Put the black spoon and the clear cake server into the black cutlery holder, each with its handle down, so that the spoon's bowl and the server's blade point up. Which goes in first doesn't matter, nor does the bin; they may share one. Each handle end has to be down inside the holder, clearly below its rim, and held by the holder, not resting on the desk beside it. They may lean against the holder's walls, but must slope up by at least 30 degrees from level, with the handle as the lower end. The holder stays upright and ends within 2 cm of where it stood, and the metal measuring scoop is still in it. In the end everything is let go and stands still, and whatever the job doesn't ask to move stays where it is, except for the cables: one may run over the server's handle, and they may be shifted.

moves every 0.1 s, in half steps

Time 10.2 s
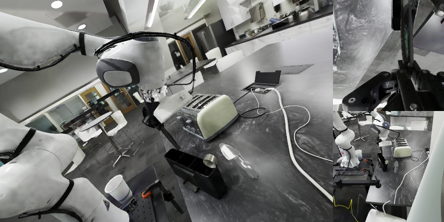C517 R462558383464583543421497439015e386440333

R446504533518494508490
R453502529517494507490
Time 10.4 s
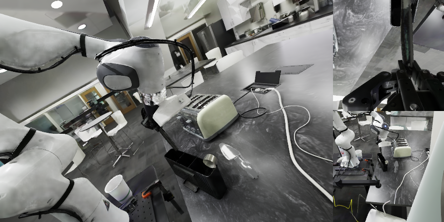C517 R460559384463581545421497439015e386440333

R459502525515494505490
R463500524515494505490
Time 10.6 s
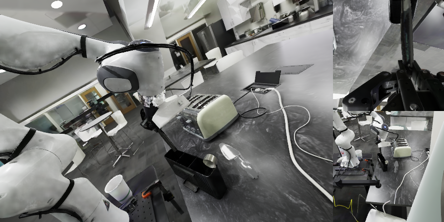C517 R458560385462580546421497439015e386440332

R465500525515494505490
R466502523513494504490
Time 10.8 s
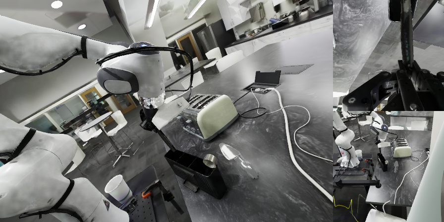C517 R457560386461579547421497439015e386440332

R466502523513494504490
R471500520514494502490
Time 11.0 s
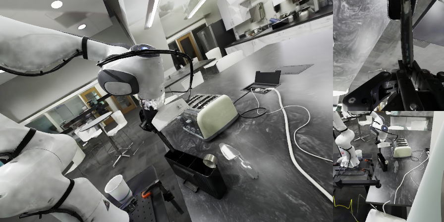C517 R456561387460579547421497439015e386440333

R476498518512494502490
R479496512510494501490
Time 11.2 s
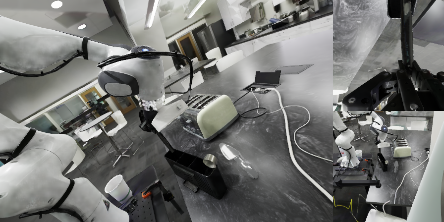C517 R455561387460578548421497438015e386440333

R481494513510494501490
R481494513510494501490
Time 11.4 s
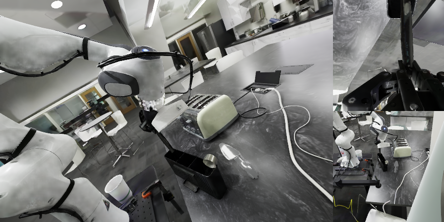C517 R455561388460578548421497438015e387440333

R481494513511494499490
R482494509508496500490
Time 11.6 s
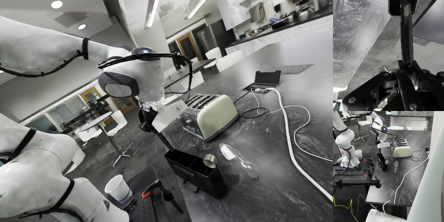C517 R454561389459577549422499437015e387440333

R486494506506496502490
R491494501
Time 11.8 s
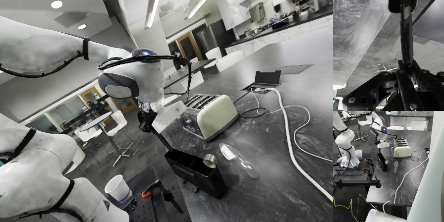C517 R453561389458576550423499436015e386440333

R498494499
R501496498
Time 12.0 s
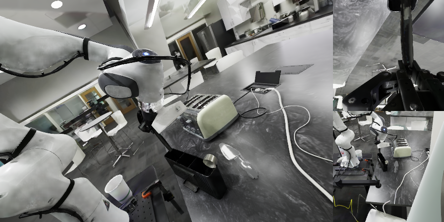C517 R453561389458576550423499436015e386440333

R501496496
R503496497
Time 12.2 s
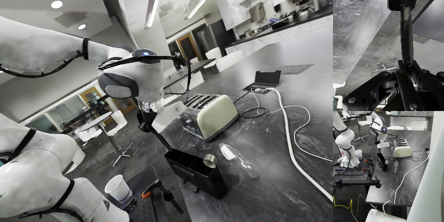C517 R453561389458576550423500436015e386440333

R503498497
hold
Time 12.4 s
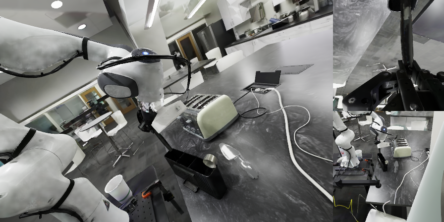C517 R453560389458576550423500436015e386440333

hold
hold
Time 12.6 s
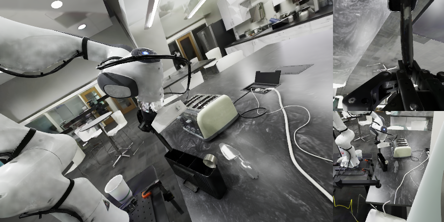C517 R453560389458576550423500436015e386440333

hold
R504530495
R508558488
R514586483
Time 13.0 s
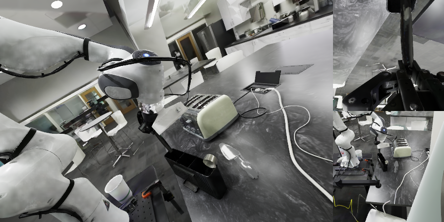C517 R453563388458575550423500436015e388440333

R517580486
R521590486
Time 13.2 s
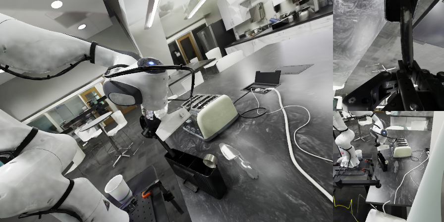C517 R453568387457575550423499436015e392440334

R526596485
R531606482
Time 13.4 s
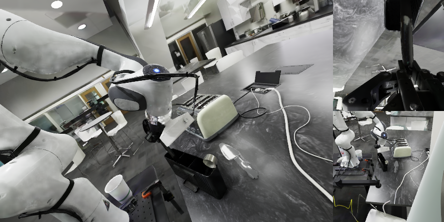C517 R454574386458575550423500436015e398441334

R525584487
R526584485
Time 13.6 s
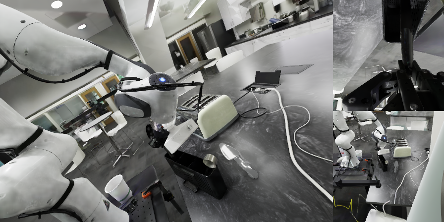C517 R454580384457575550423499436015e403441335

R532584485
R531572487
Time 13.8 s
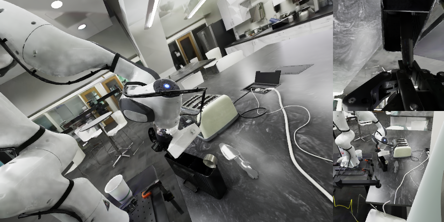C517 R455584383457575550423499436015e408442335

R528560490
R525544493
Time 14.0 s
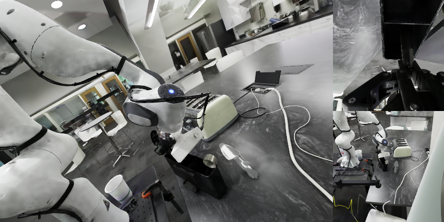C517 R456587383457575551423499436015e412443336

R522532496
R521524498497502495529
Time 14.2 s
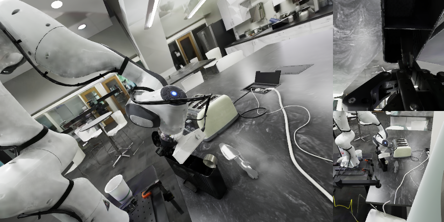C517 R456588383457575551423499436016e414444336

R520522498497502495529
R518520497497502495529
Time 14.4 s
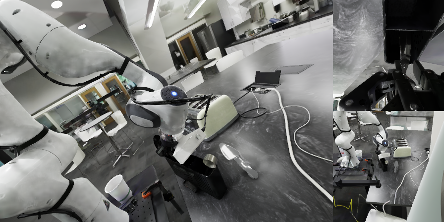C517 R457589383457575551423500436029e414444336

R514520496497502497519
R537490476495502496513
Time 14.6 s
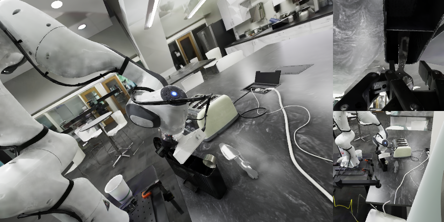C517 R457589383458575551423500436043e414444336

R560462456491502495500
R576448446478506489500
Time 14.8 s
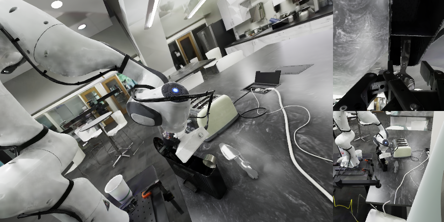C517 R462587380460577550423501437047e414444335

R578440445466512487500
R575444454459516485500
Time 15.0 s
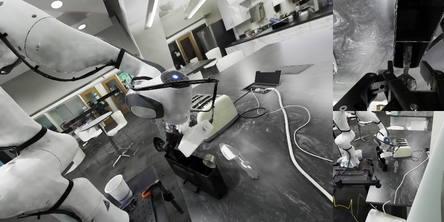C517 R468583376464581545421499439047e411443334

R575452463455518484500
R582470467452520481500
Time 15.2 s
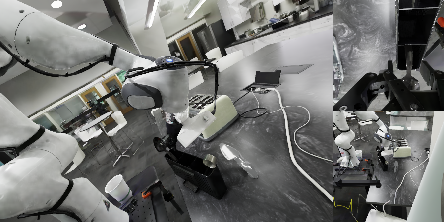C517 R474579373469587538418496443047e407442334

R584484474450520478500
R588498481450520478500
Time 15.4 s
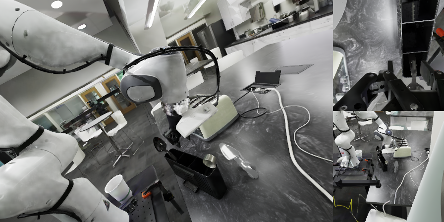C517 R480578370475593529415494447047e405442334

R592508487450520478500
R595520492452520479500
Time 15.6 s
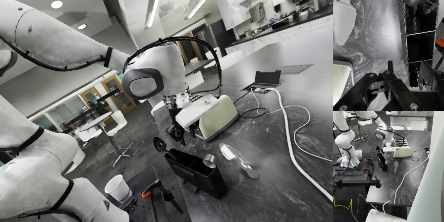C517 R486577368482597517413492452047e405442335

R598532495454520479500
R599546499454520479500
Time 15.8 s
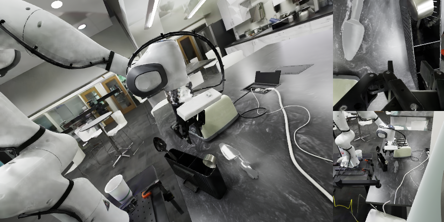C517 R492579366488599506410491457047e409442336

R599556504456520480500
R598568510457520478500
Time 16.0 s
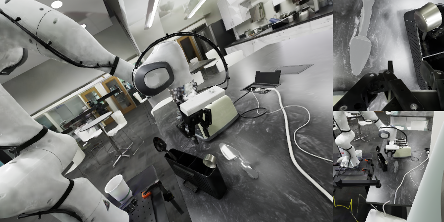C517 R498582365492600495408491462047e414444337

R596576513457520478500
R573562514471514485500
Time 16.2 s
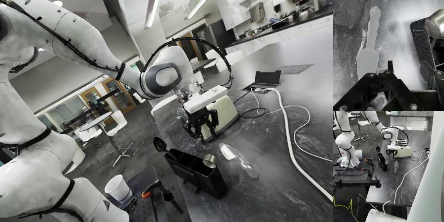C517 R503586365496599484406491467047e421446339

R569568515472514483500
R570574509468516482500
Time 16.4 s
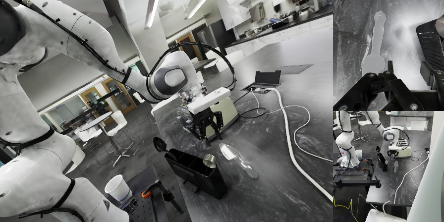C517 R507590365499597478405492471047e426449341

R558562510472512483500
R553572512469512484500
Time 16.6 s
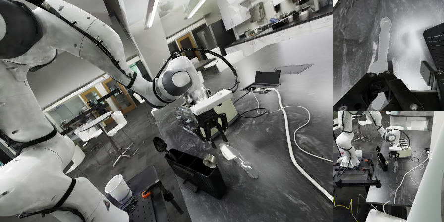C517 R510595365502596471404494474047e431452343

R550574509469512484500
R546570506469512484500
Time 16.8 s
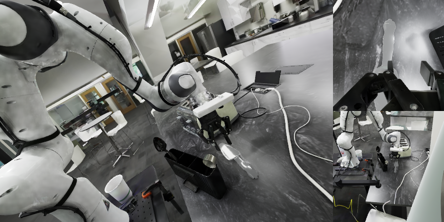C517 R512599365504594465403495477047e435456346

R538568506473510487500
R532560506478508489500
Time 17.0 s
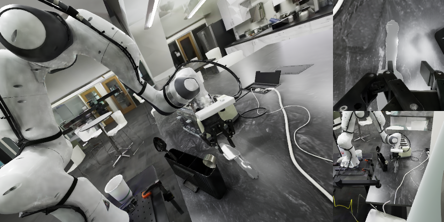C517 R514604365505592460402496480047e439459349

R528550505482506490500
R526542504486504491500
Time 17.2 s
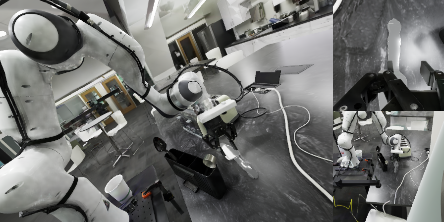C517 R515608365505590457402497481047e442462351

R522534505486502491500
R520528504488502492500
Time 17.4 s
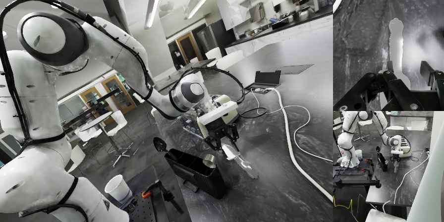C517 R516610365505590456402497482047e443464352

R517524505488502492500
R517524505488500492500
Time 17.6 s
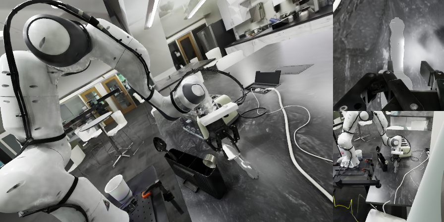C517 R516611365505589455402497483047e444465353

R517524505490500493500
R515522505490500493500
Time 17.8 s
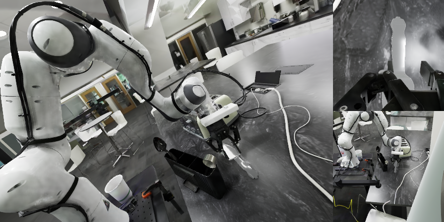C517 R516613365506589454401498483047e445466354

R513516504492500493500
R511510504492500493500
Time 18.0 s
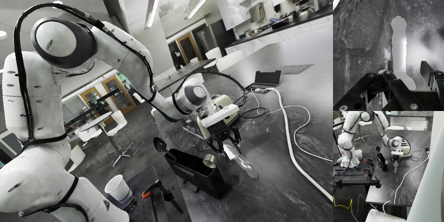C517 R517614365506588453401498483047e445467355

R511506505492500493500
R511504505494500494500
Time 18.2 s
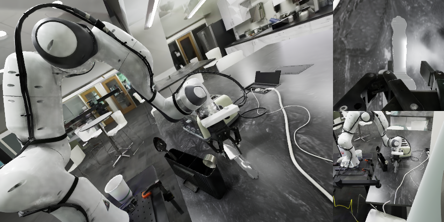C517 R517614365506588453401498484047e445467355

R511504505494498494500
R509506505493498496500
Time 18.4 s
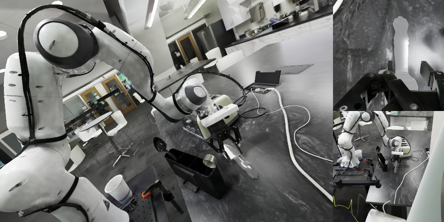C517 R518614365507587452401499483047e445468356

R505506504
R504504501
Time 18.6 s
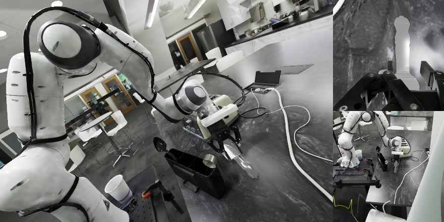C517 R518614366508586450401500483047e446468357

hold
hold
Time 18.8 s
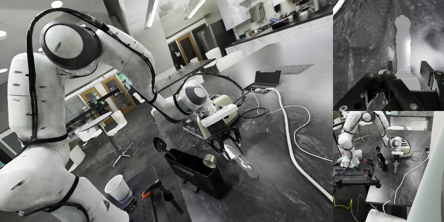C517 R518615366509586450401500483047e446469357

hold
hold
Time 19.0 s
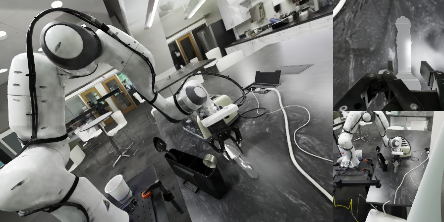C517 R518615366509586450401500483047e446469357

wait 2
R497512495
R502526488
R502530488
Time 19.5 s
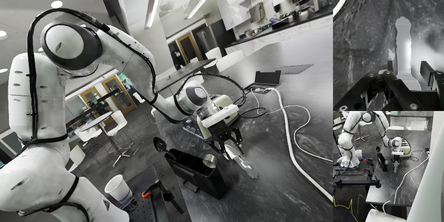C517 R518615365508586449402499483047e446469357

R502530488
R505524497
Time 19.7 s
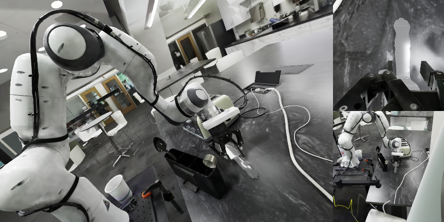C517 R518617363508585448401498483047e447470358

R506518502507500498500
R507512504507500498460
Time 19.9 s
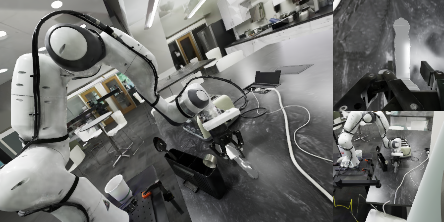C517 R518618363508585448401498483045e447471358

R509510505507500498460
R506510506507500498460
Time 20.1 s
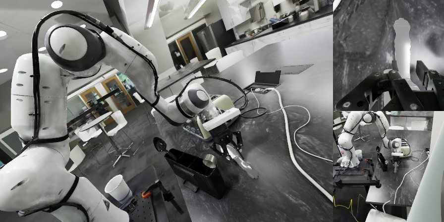C517 R518618363508585448401499483030e447471358

R506510506507500498466
R505510506505500497476
